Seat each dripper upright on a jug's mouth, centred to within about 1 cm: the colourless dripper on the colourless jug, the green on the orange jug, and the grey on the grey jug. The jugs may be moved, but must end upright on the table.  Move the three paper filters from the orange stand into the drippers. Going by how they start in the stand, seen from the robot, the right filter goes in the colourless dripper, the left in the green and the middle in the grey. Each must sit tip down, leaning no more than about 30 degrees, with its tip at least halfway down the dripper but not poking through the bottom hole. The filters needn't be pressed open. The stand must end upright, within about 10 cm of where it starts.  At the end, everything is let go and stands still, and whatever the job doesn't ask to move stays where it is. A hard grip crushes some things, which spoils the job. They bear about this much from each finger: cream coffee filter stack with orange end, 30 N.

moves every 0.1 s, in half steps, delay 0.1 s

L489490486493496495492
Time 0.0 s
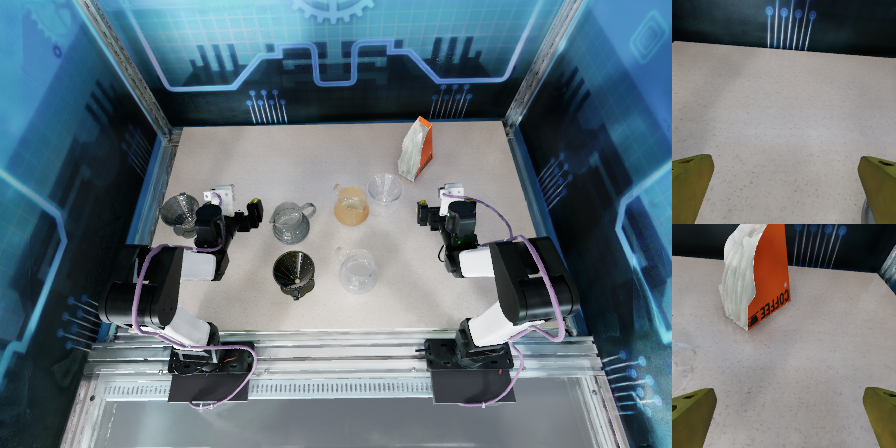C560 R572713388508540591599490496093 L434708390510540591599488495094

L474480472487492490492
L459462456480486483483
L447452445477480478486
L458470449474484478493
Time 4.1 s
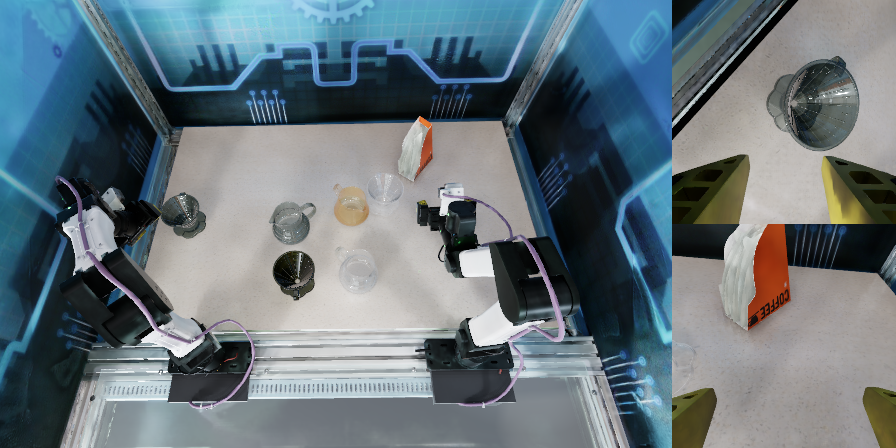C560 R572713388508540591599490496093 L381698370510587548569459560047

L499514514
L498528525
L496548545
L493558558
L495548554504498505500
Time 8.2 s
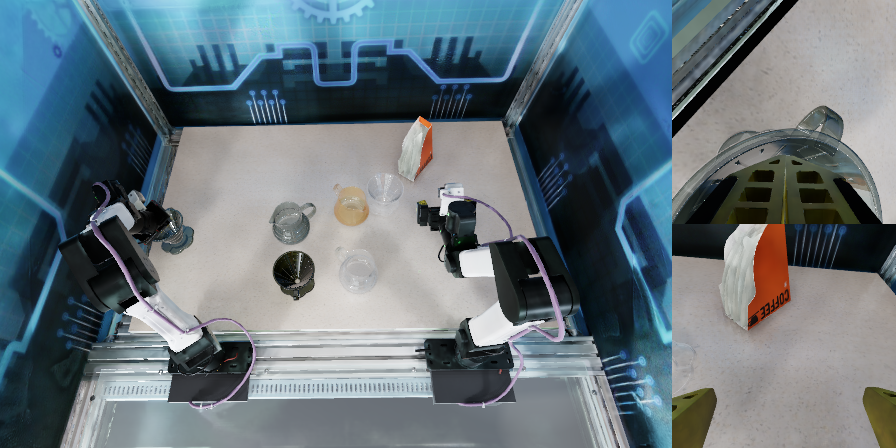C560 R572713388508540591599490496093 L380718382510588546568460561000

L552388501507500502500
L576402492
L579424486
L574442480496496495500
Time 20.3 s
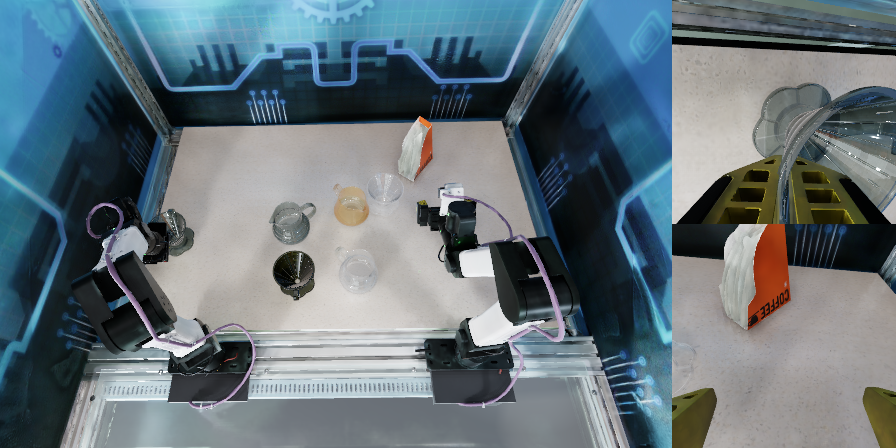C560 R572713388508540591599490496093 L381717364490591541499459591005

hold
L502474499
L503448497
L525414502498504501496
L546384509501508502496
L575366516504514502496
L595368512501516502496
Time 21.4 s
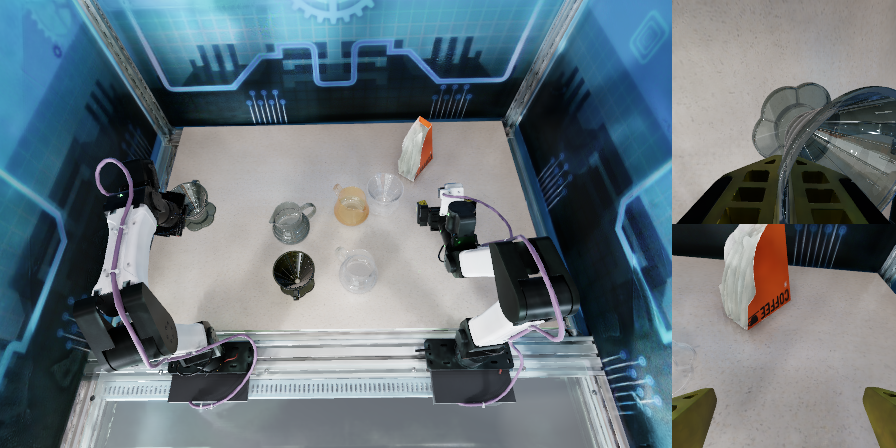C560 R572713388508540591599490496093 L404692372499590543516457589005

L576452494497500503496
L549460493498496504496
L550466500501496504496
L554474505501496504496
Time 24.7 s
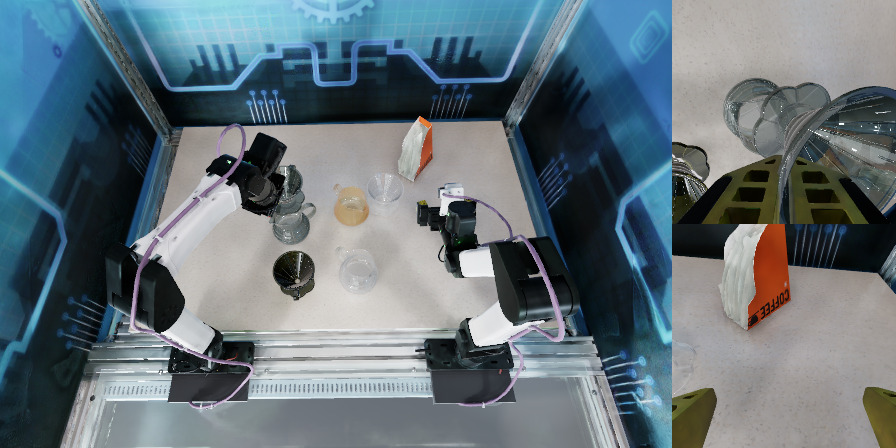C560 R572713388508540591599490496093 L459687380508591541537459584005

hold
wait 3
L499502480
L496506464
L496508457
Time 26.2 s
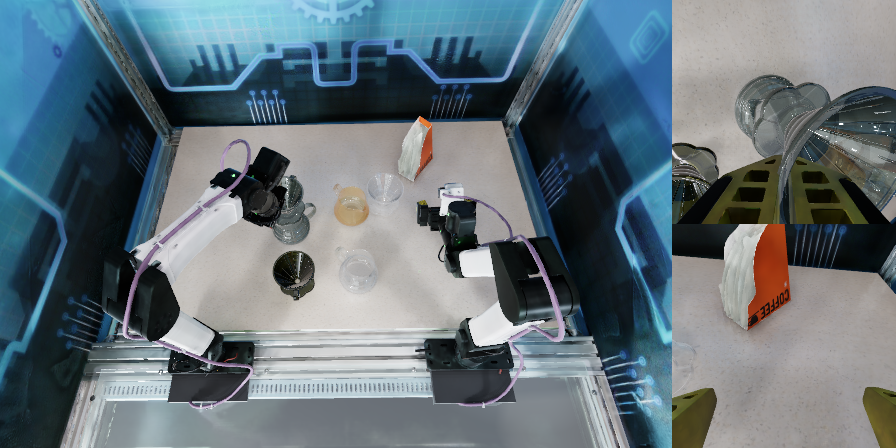C560 R572713388508540591599490496093 L459693376507591540537460584005

L494512487
L493506488
L494502487
L493502485
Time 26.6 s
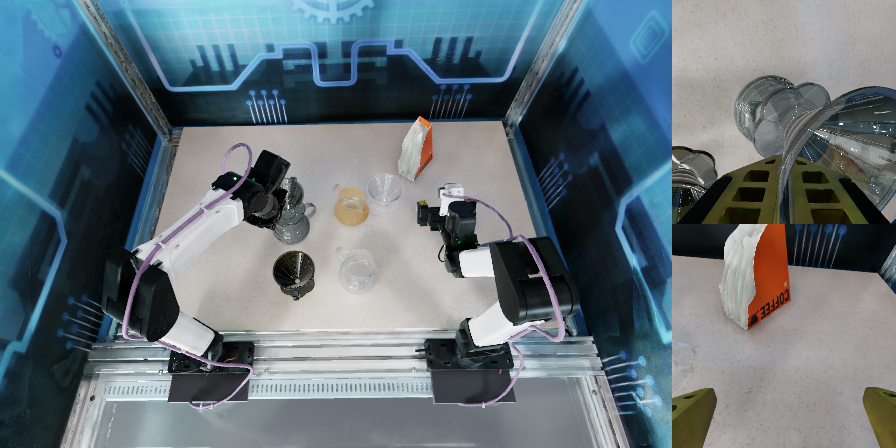C560 R572713388508540591599490496093 L459695376507591541537459584005

L492502484
L492502484
L492502484
L493502485
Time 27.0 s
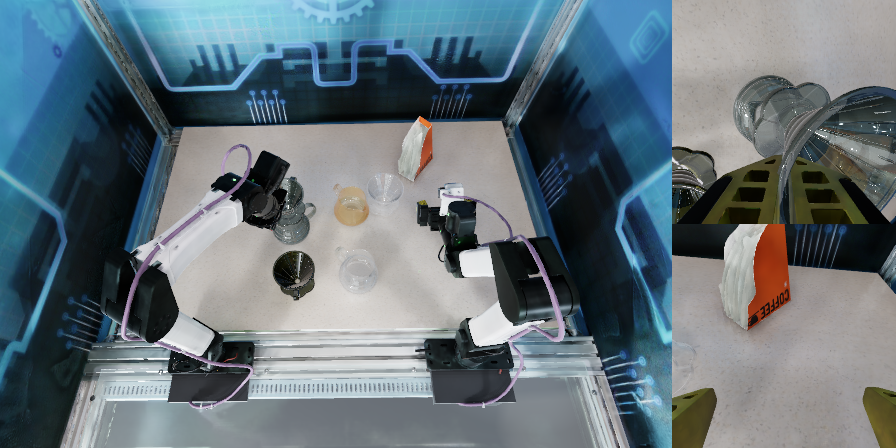C560 R572713388508540591599490496093 L459695376507591542537459583005

L495502491
L498500494
L499500496
L499502496
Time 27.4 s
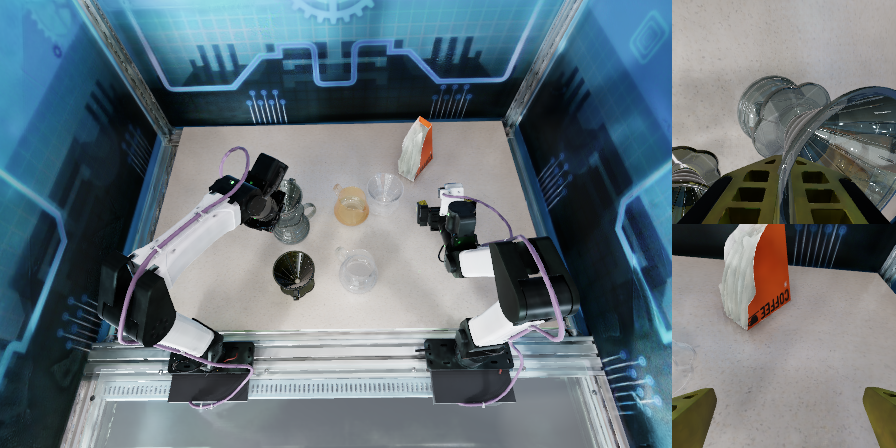C560 R572713388508540591599490496093 L458695375507591542537459583005

L499502496
L497500497
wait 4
R493496501494500505500 L499500498499500498532
R487494500488500510500 L499500498499500498532
R476486502476500518489 L499502498499500498522
R465468505472500526489 L499504498
R457464504466500531487 L500484487
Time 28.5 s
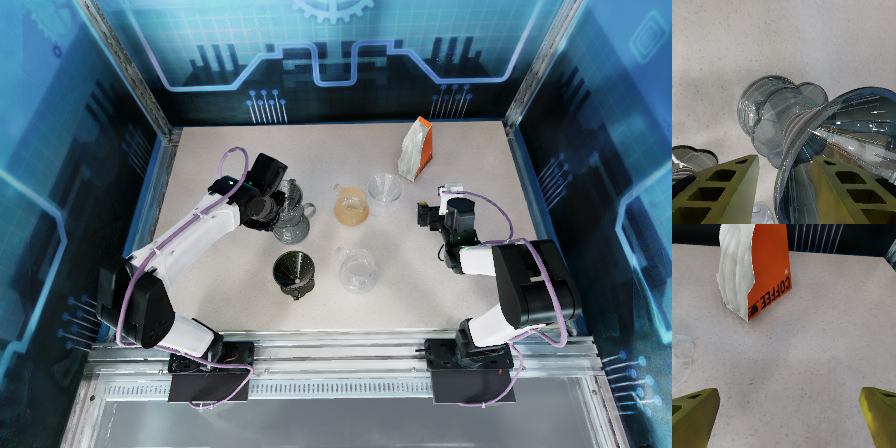C560 R571714388507547588600493496086 L458694374508590542537458583035

R456480494457500533493 L499462477
R458498483450500534489 L496434467498502501500
R457502476450500534492 L492412462501504502500
R466504474459500526495 L493424470
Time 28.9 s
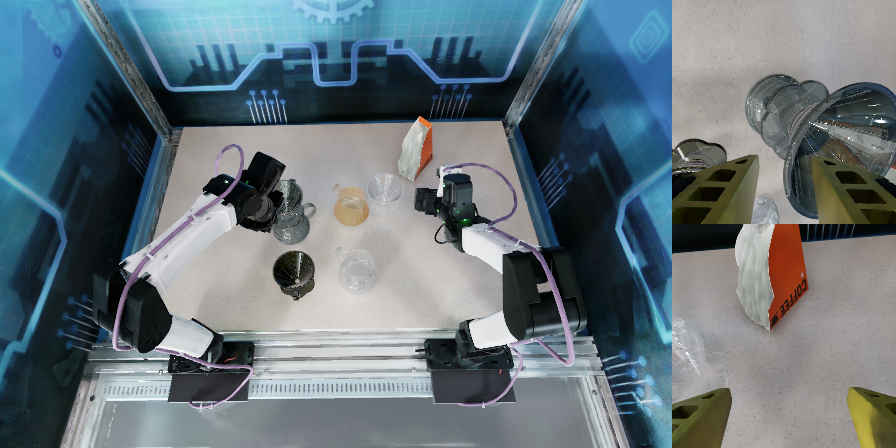C560 R566707392500560580600507495072 L458689372508591542537459583035

R462502477458500527492 L466444471506512516500
R459502479456500529492 L446460475507520528500
R453494484452500532489 L428460479511528538500
R451496481450500534493 L421458483514532543500
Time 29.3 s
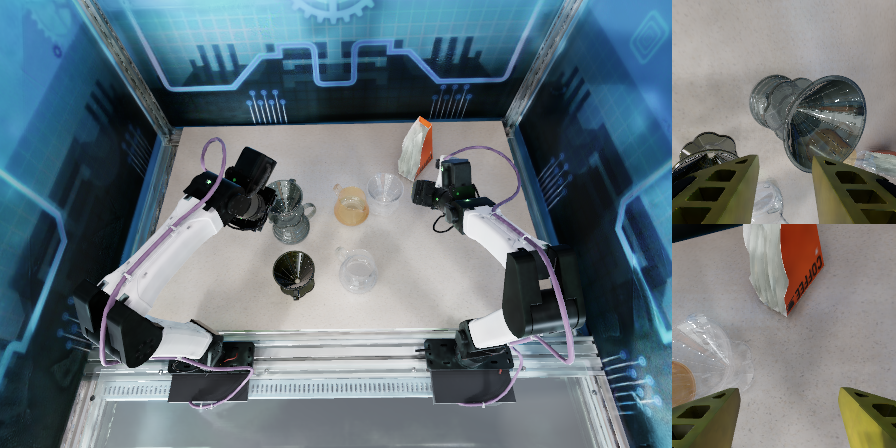C560 R561705392493572569598518492061 L455679367507589545543457579035

R450500474446498535489 L412462487515534547500
R452504470446498535492 L410468489517534548500
R456506469450498531492 L410476489515536550500
R463506468455500527500 L413478492514536551500
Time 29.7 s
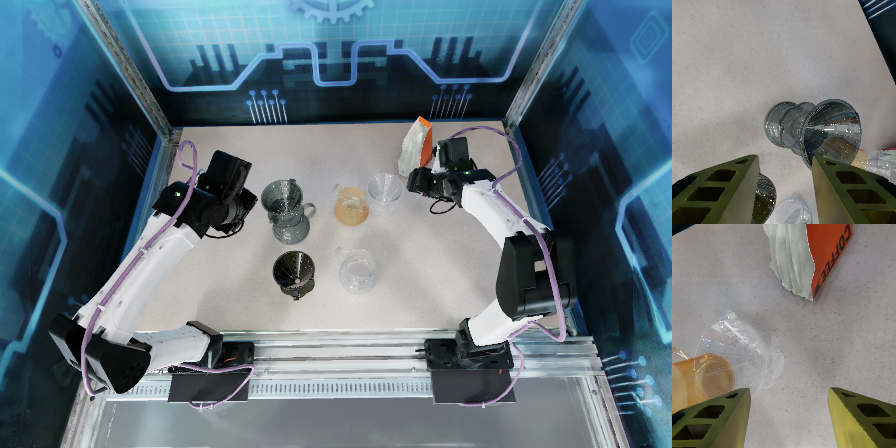C560 R555702393481582555594531487048 L444671364499584554561458567035

R474508469466500518500 L415480495515536550500
R484508474475500513500 L418480498517538548500
R491508476482500507500 L419482502520538549500
R493506482487500506500 L424478508523540546500
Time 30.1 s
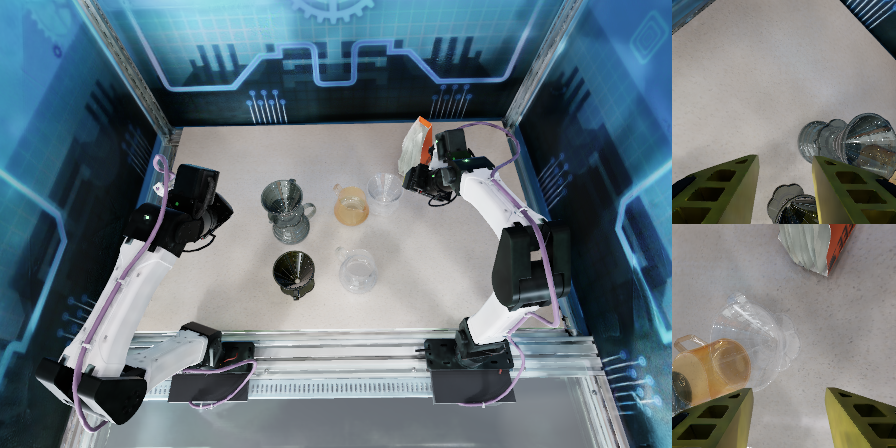C560 R552702391474586544592536483045 L430669359490580559578469555035

R493502488490500503500 L429480512524544545500
R494502492491500505500 L439482517523544541500
R495502494493500504500 L465480524518540532500
R498502494 L479478528517540527500
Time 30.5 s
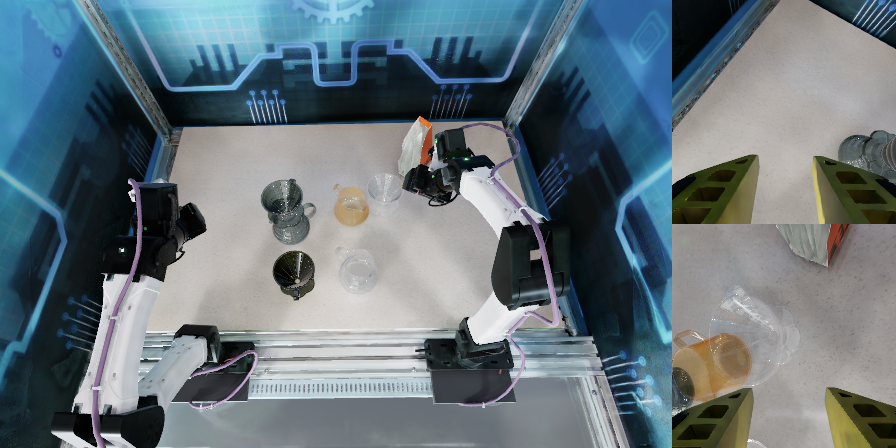C560 R551702389473587541591537482045 L417669355481573565588483544035

R499502496 L483478530519538523500
L478484523519534520500
L484478524520532517500
L493474529518530516500
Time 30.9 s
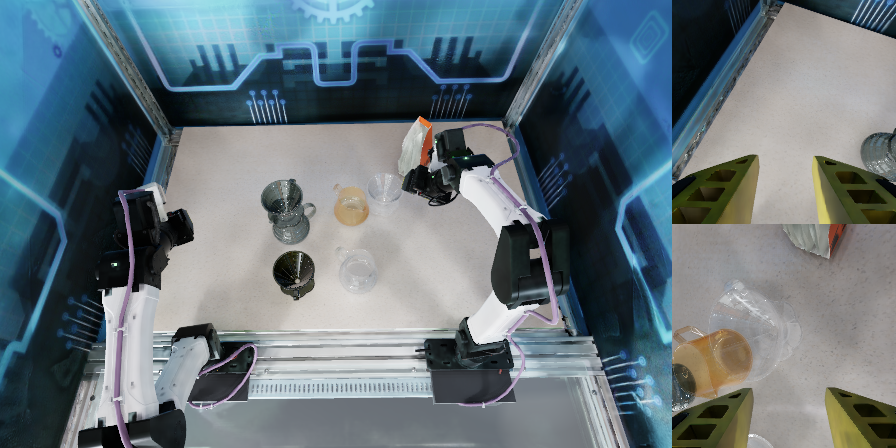C560 R551702389472588539591537481045 L411670353481570569594491534035

L496476529517526514500
L495478528517524512500
L492478525517520512500
L489476525519520513500
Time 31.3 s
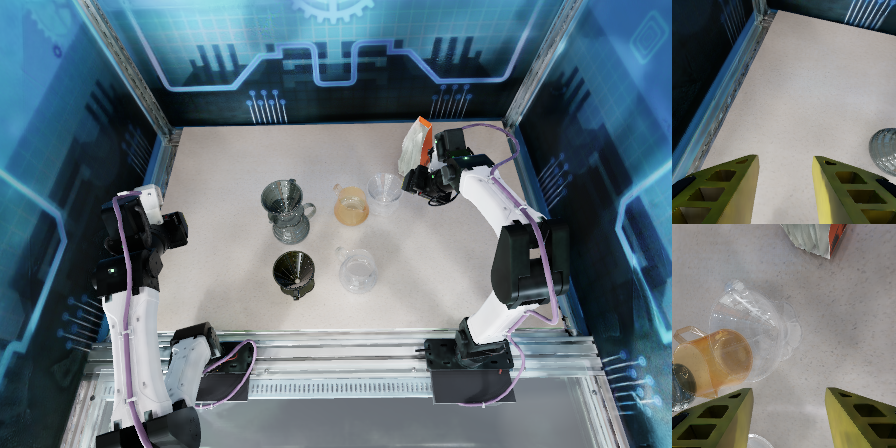C560 R551703389472588539591537481045 L409670353483568571596495527035

L492476525519520513500
L495476525516518510500
L500474526516516507500
L505474527515514506500
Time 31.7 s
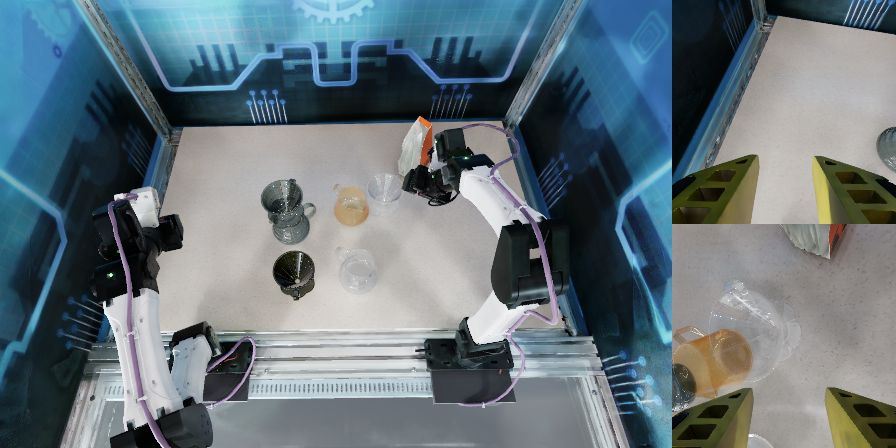C560 R551703389472588539591537481045 L407670353484566573597498524035

L503476526514512504500
L502478524514510504500
L502478524514508504500
L499480521513506503500
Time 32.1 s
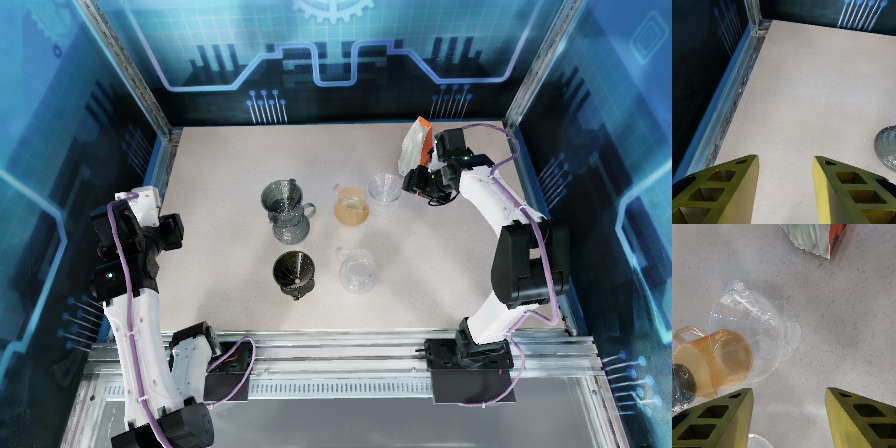C560 R551703389472588539591537481045 L408670353485565575598498520035

L498484517510504502500
L498488510507502502500
L499494506
hold
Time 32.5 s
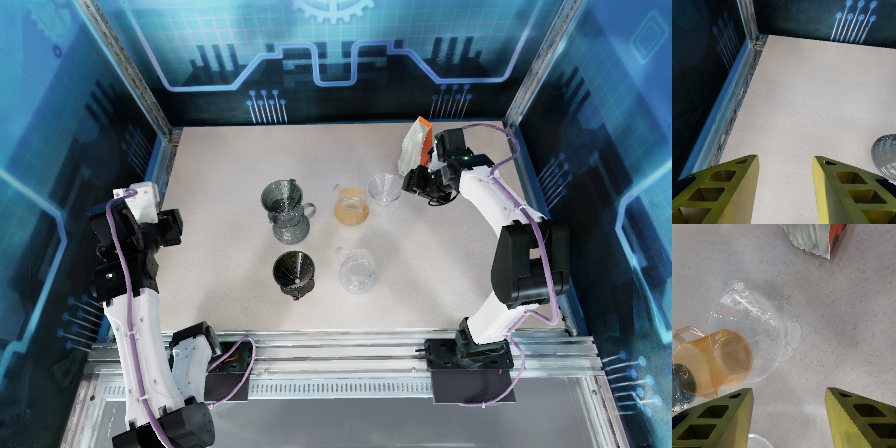C560 R551703389472588539591537481045 L408667355486560579598499518035

hold
hold
hold
R490518519
R481536537503500500500
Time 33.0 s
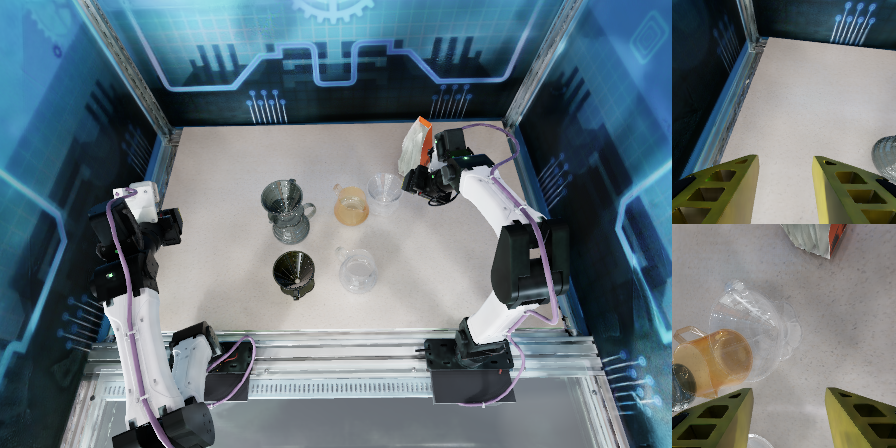C560 R551703389472588539591537481045 L408667356486560579598499518035

R477552548
R476550546506500501500
R478538542508500501500
R482526538510500500500
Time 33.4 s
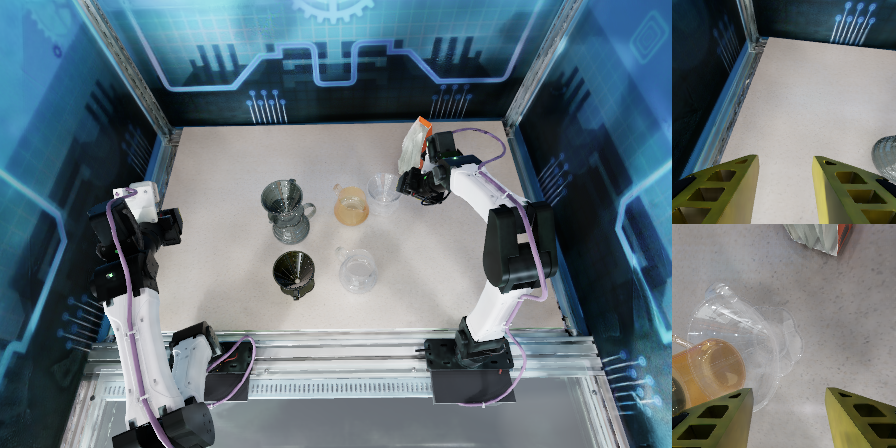C560 R548712393472589537591537480045 L408667356486560579598499518035

R489512530510502500500
R489512525507502499485
R491510523507502499485
R491514520507502499492
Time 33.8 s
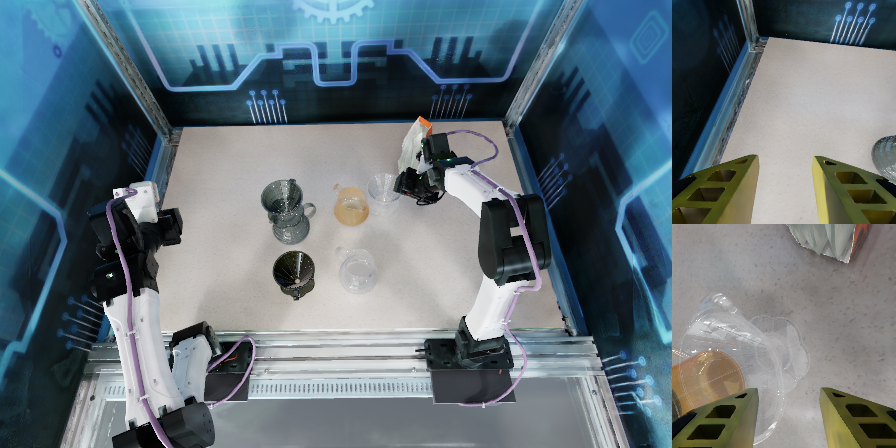C560 R546715397471588538591538481035 L408667356486560579598499518035

R491514518506502498500
R493514516
R494518515
R496518514
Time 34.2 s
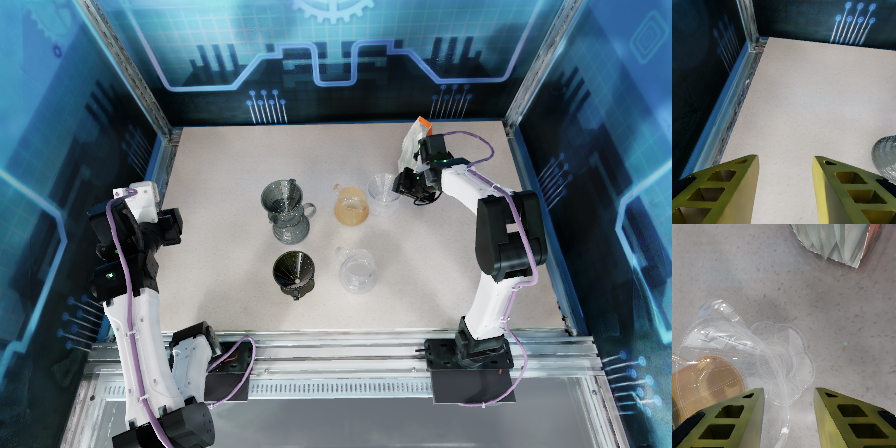C560 R545717398471587539590539482031 L408667356486560579598499518035

R497514513
R498506510
R499504508
R501502507
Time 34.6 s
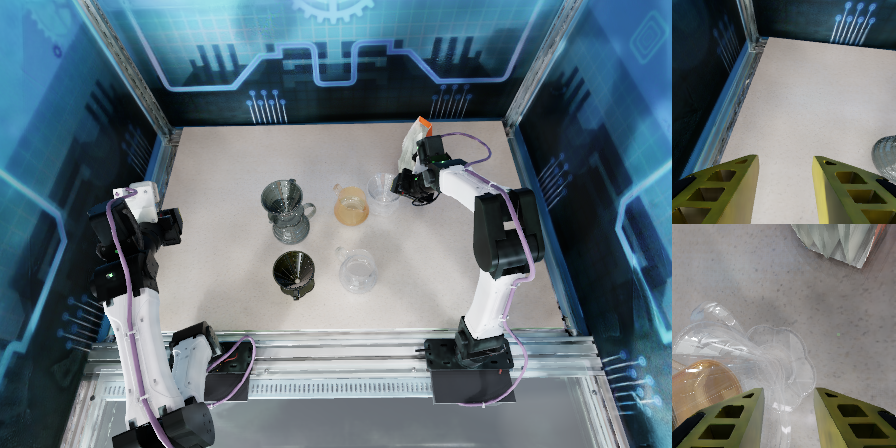C560 R545719399470587539590539482031 L408667356486560579598499518035

R501504507
R501504504
R501504504
R501504502
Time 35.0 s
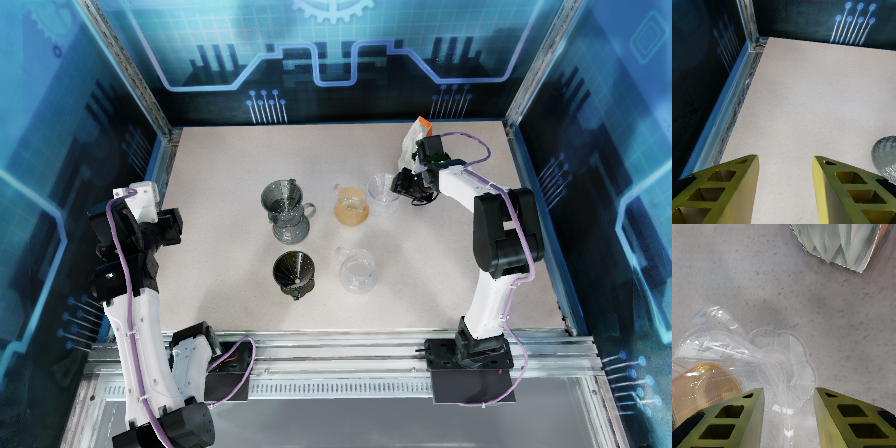C560 R544719400471587540591538482031 L408667356486560579598499518035

R502506499
R502506496
R502504496
R501506494
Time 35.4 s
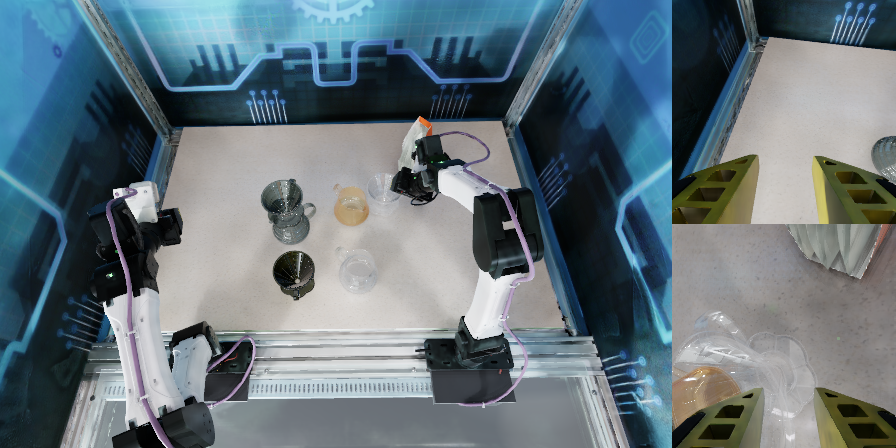C560 R544719401472587541591538482031 L408667356486560579598499518035

R501504494
R501504494
R501504494
R501504494
R501504494
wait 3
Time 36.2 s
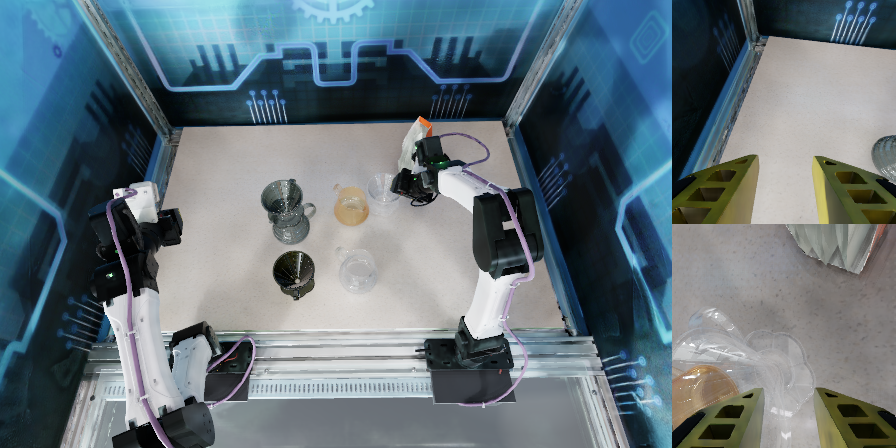C560 R545720400472587541591538481031 L408667356486560579598499518035

hold
R500498500501498502469
R500498500500498503469
R500498500500498503488
R503500497499500498495
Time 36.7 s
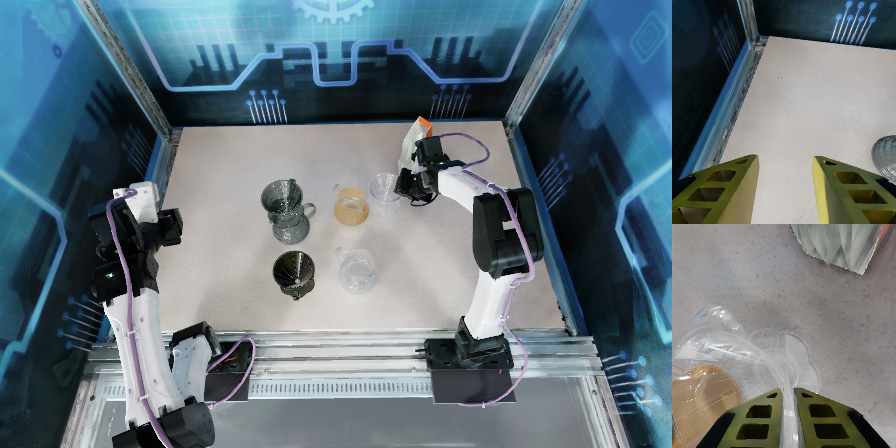C560 R544719400472587541590538481005 L408667356486560579598499518035

R502500499499500498495
R502500499500500500495
R503476497
R505452496
R521428475
R538404455
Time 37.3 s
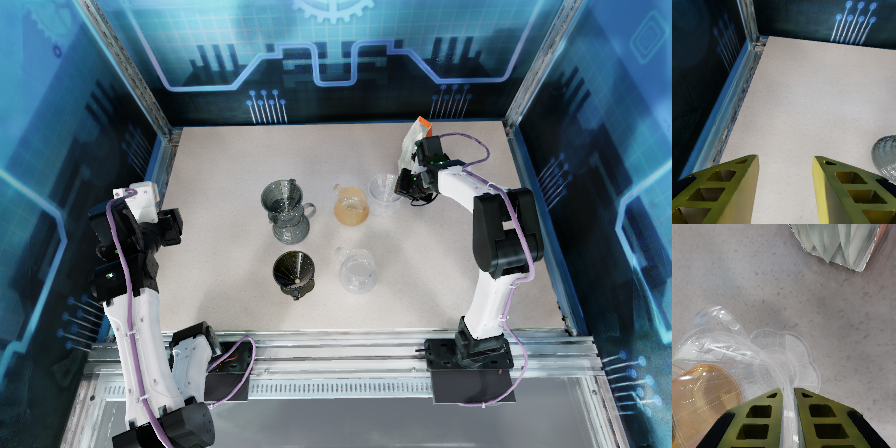C560 R544719399472588539591538481005 L408667356486560579598499518035

R542384429
R538376408508498501495
R503388388504496502495
R473404380
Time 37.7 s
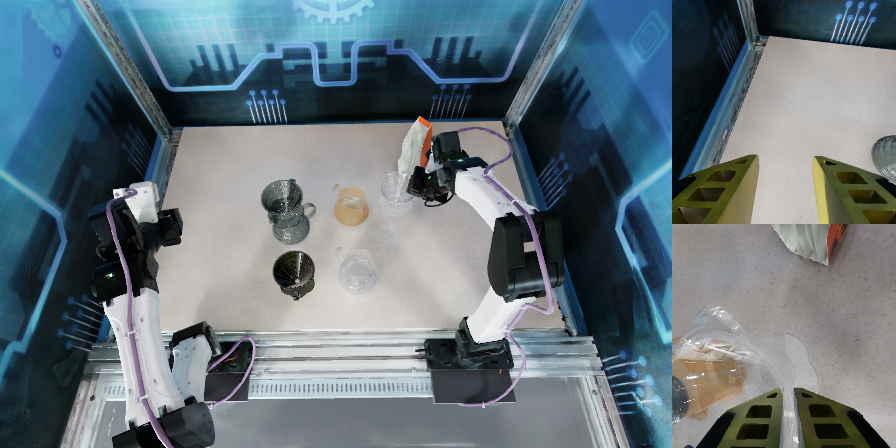C560 R551705390474587541591537480005 L408667356486560579598499518035

R456414378
R446418376
R455428389
R466440406497508503495
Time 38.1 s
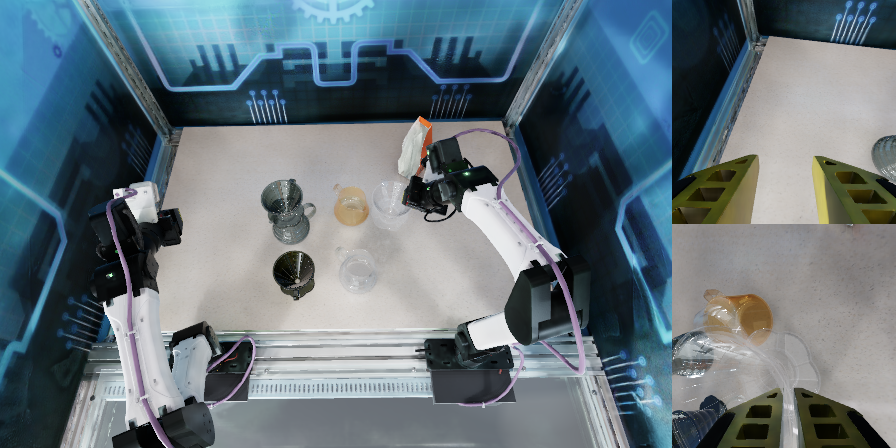C560 R543692372470587540591538486005 L408667356486560579598499518035

R471452415496510501495
R484466443497512500495
R478468445500512500495
R471466446504512502495
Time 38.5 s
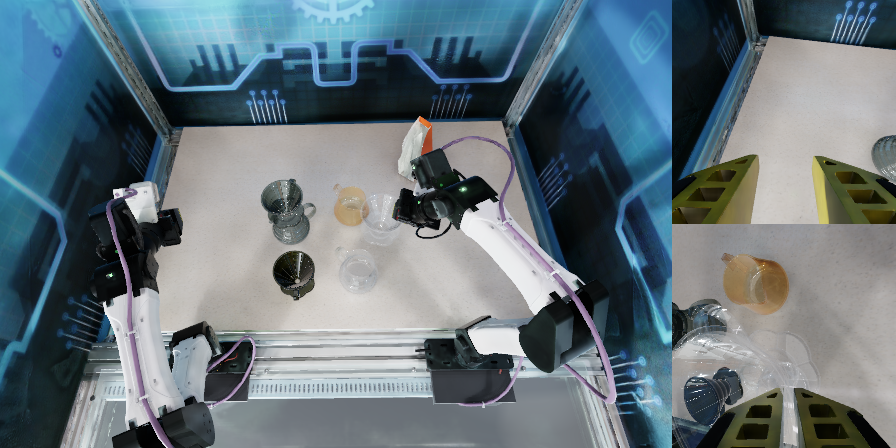C560 R536687360471588537592537485005 L408667356486560579598499518035

R456460435505510503495
R472464453507510505495
R472474460504514505495
R472482466505514503495
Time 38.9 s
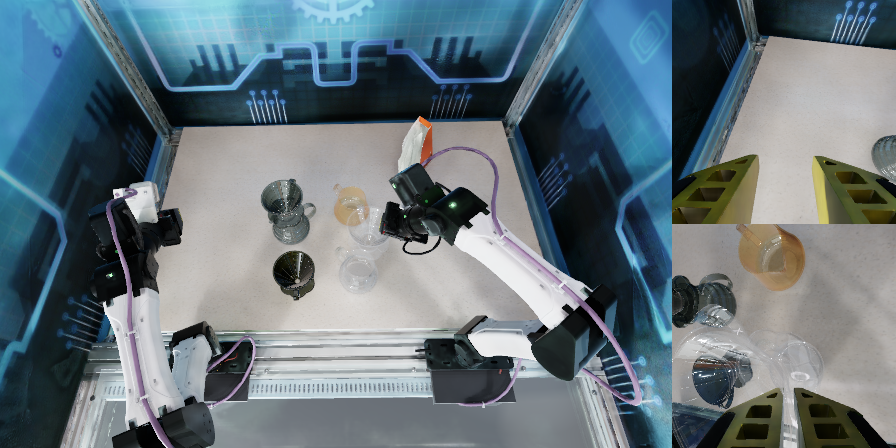C560 R528685351470588536592536487005 L408667356486560579598499518035

R465484464505512503495
R466484466507510505495
R482486481505514503495
R488488489505514503495
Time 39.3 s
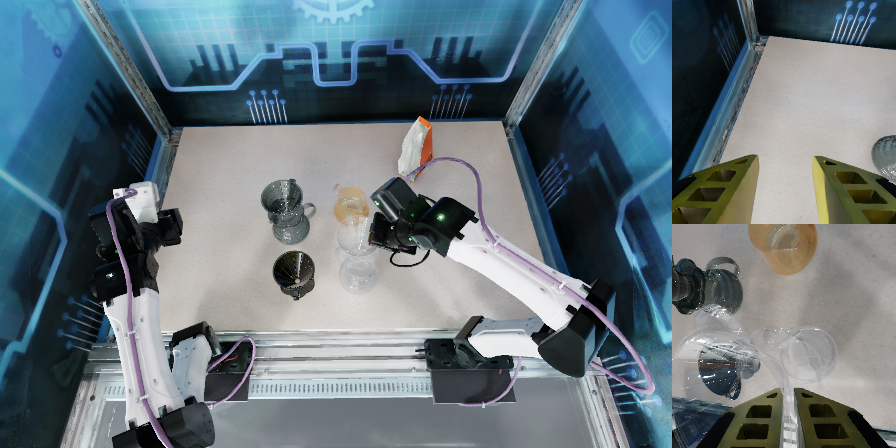C560 R521685345471589536592536486005 L408667356486560579598499518035

R489490493505512503495
R488492495505510503495
R488494495505508503495
R487496497505508503495
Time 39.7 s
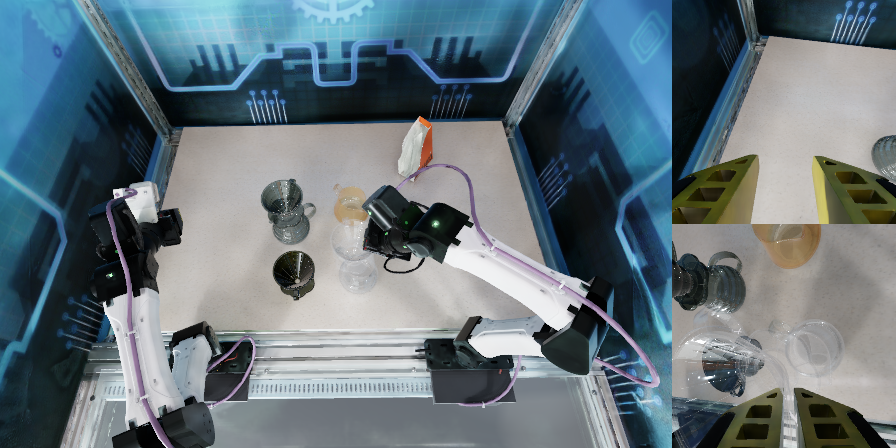C560 R519685342471588537592536485005 L408667356486560579598499518035

R486496499505508503495
R484496500505508503495
R486494501505508503495
R489492506507508505495
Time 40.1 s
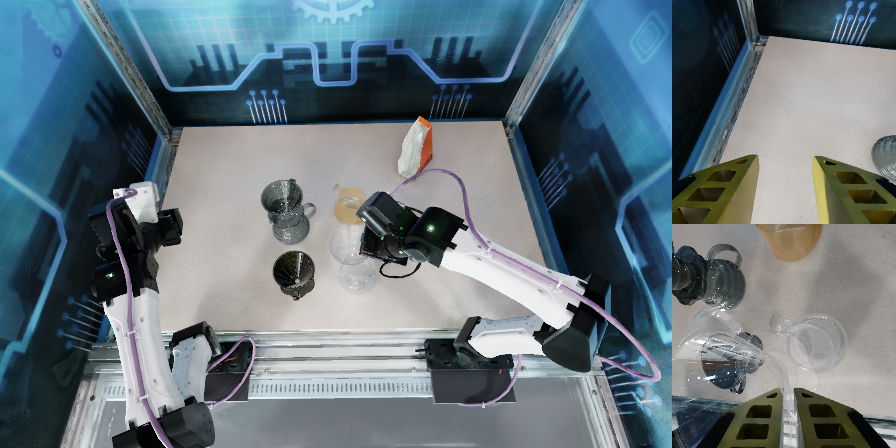C560 R517686340472589536592536484005 L408667356486560579598499518035

R493488511507508505495
R495488512507506505495
R495488512507506505495
R495488512507506505495
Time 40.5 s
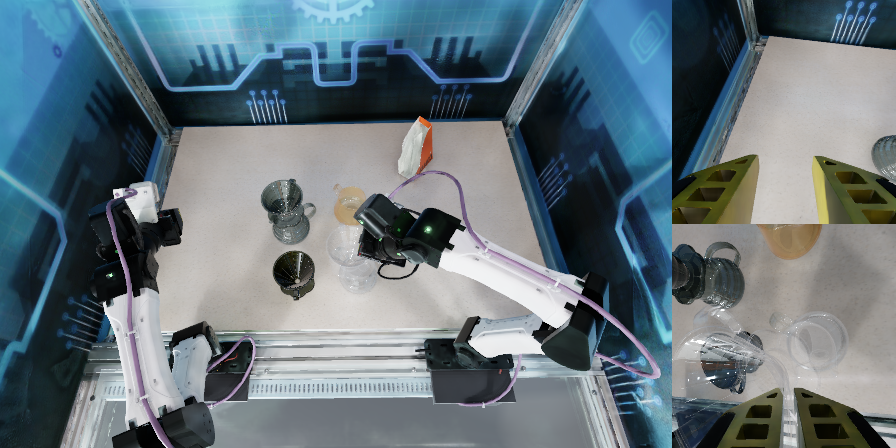C560 R517686340472589536592535483005 L408667356486560579598499518035

R495488509507504505495
R494488508507504505495
R495490504504502505495
R497492503
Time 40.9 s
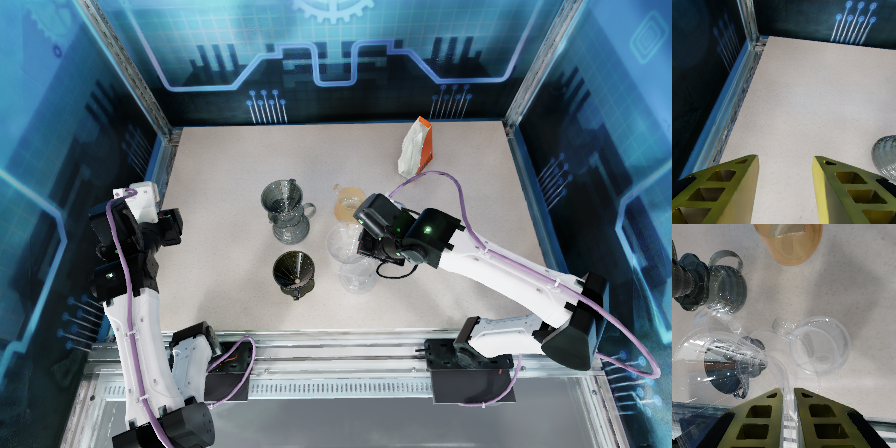C560 R516685341472588539591537482005 L408667356486560579598499518035

R500494500
R500494500
R502496499
R502496499
R502496499
R502496499
R502496499
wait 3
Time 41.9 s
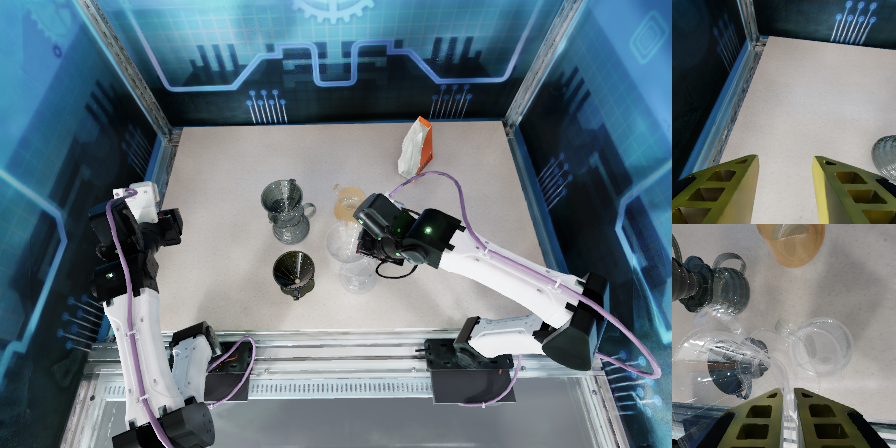C560 R516685341472587540591538482005 L408667356486560579598499518035

hold
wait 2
R515510503
R531518506
R541530505
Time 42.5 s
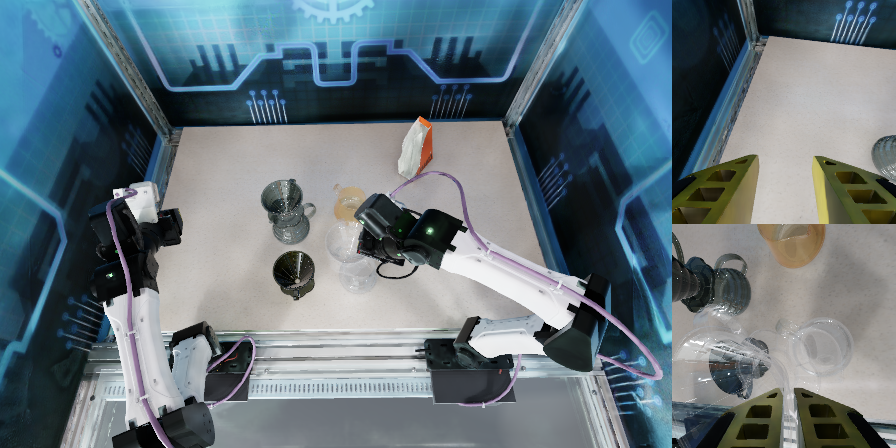C560 R517685341471587540590538481005 L408667356486560579598499518035

R538534505
R524532504500492500495
R508522501500490500495
R497520500501490502495
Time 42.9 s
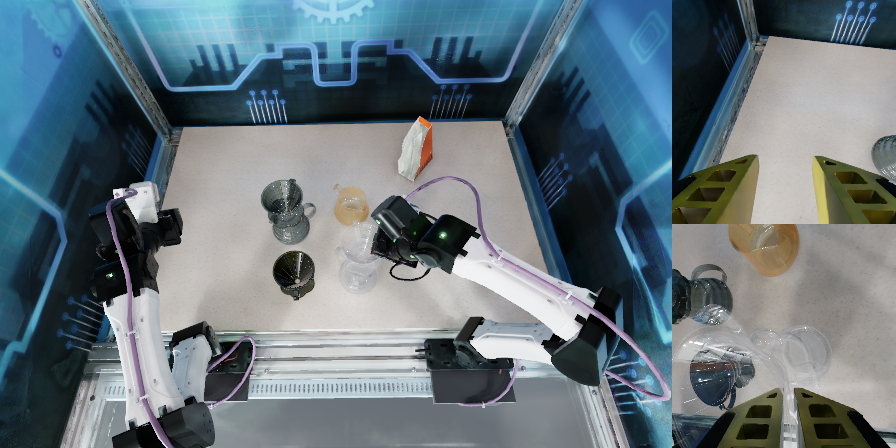C560 R525690342474587541590537479005 L408667356486560579598499518035

R490520498500492503495
R490524498500492503495
R490522498498492501495
R490520498500492503495
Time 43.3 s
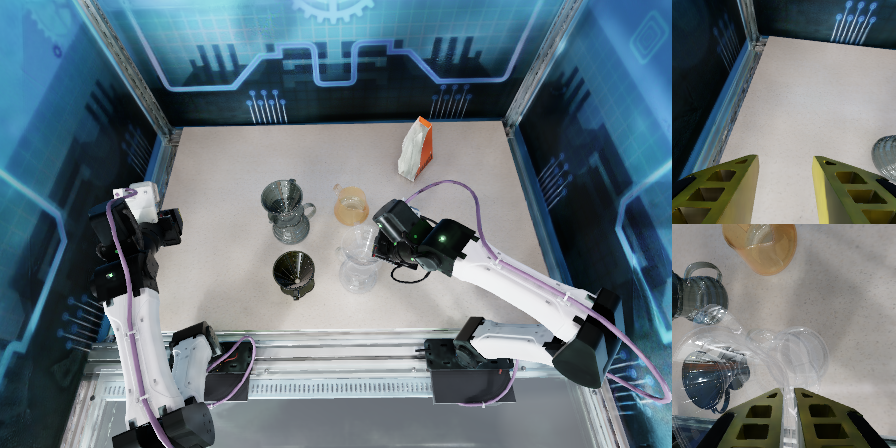C560 R525693342474587542591537480005 L408667356486560579598499518035

R492520499500494503495
R493522498497494503495
R492514496497494503495
R493508498498494501495
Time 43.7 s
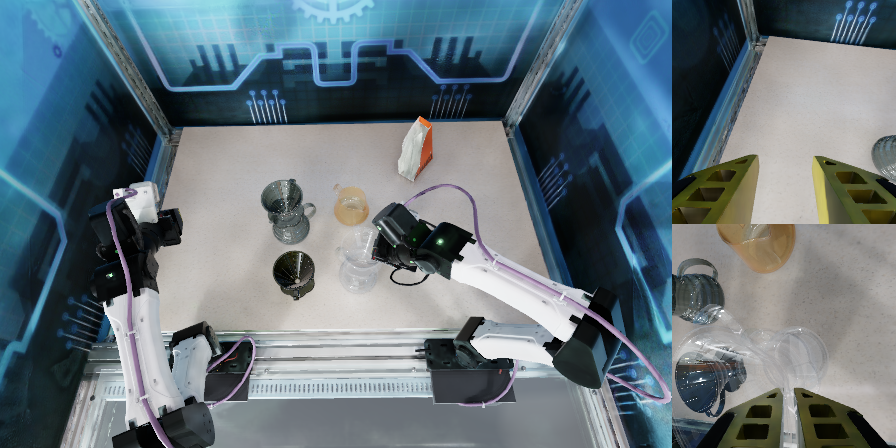C560 R525695342473587542591537480005 L408667356486560579598499518035

R493506498498494501495
R495508497498494501495
R495508497498494501495
R495508497497494500495
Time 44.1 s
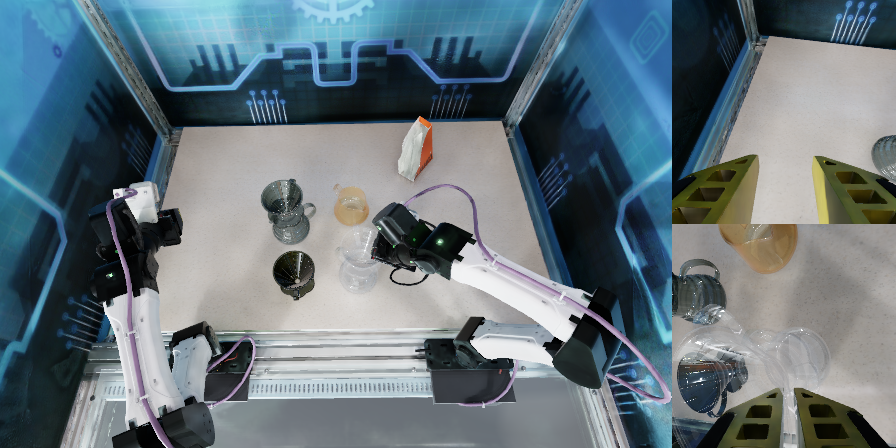C560 R524695342473587542590538481005 L408667356486560579598499518035

R495506497
R496504498
hold
hold
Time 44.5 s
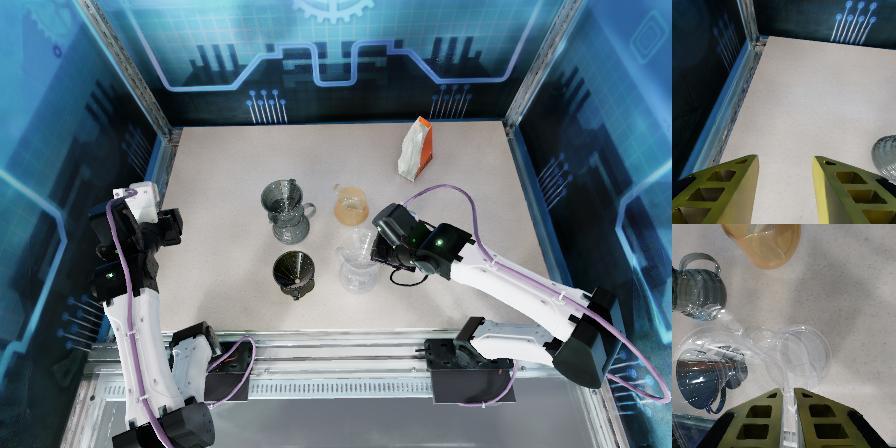C560 R524696342471587541591538482005 L408667356486560579598499518035

hold
hold
hold
hold
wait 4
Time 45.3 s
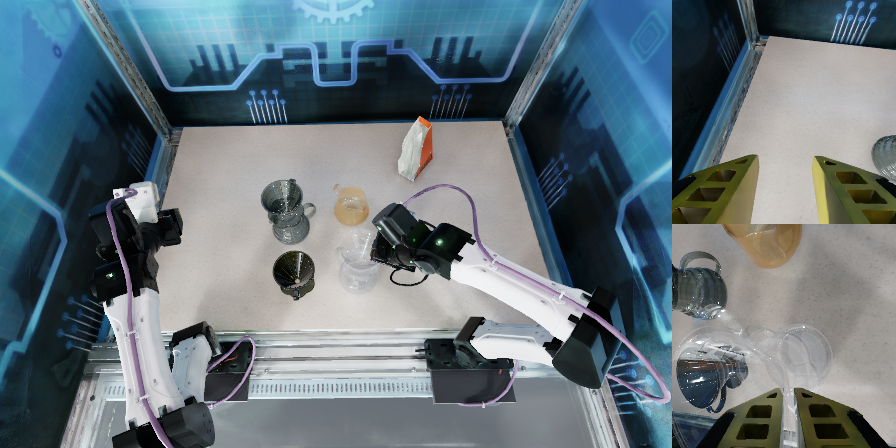C560 R524696342471587540591538483005 L408667356486560579598499518035

hold
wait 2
R500500500500500500531
R503500500500500500531
R502500499500500500523
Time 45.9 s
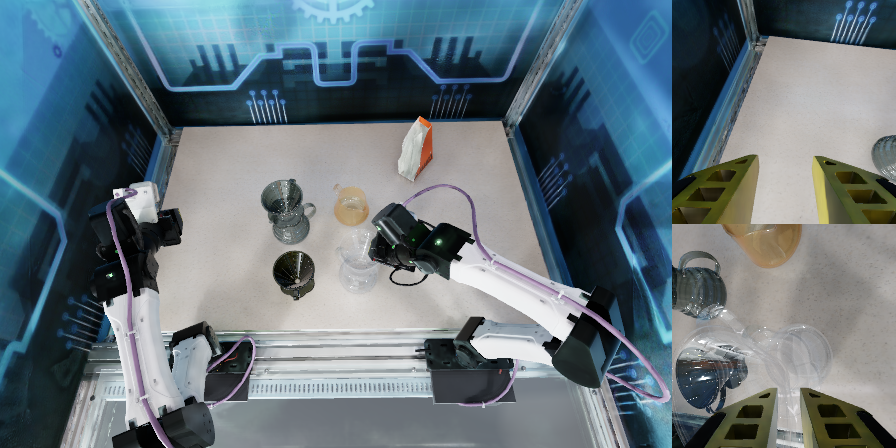C560 R523696342471587540591538483024 L408667356486560579598499518035

hold
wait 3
R511482488
R516460479
R528432471500502497500
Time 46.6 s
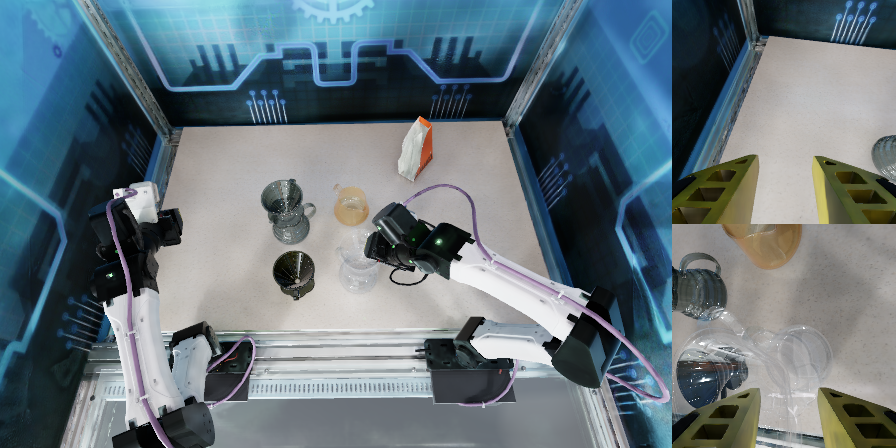C560 R524696342471587540591538482036 L408667356486560579598499518035

R539404468
R542416504508508491500
R546444537512514480500
R547476560513516471500
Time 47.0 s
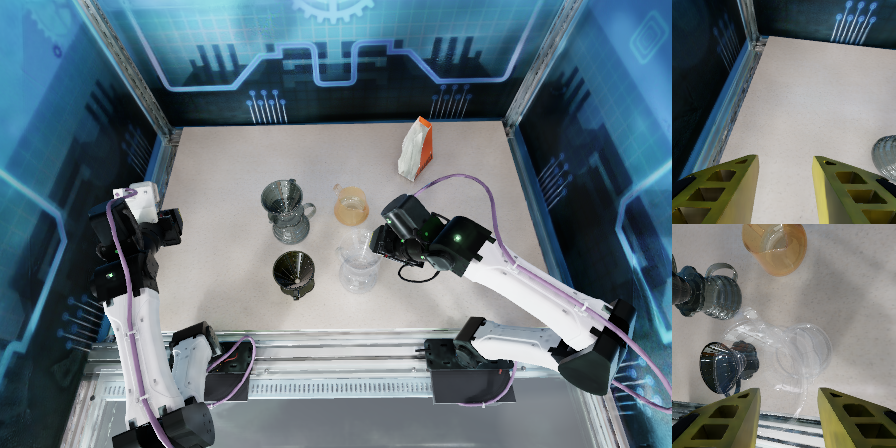C560 R526684341470585543590540483036 L408667356486560579598499518035

R548486577514518467500
R545482585519518466500
R541474588521516469500
R540474592524516470495
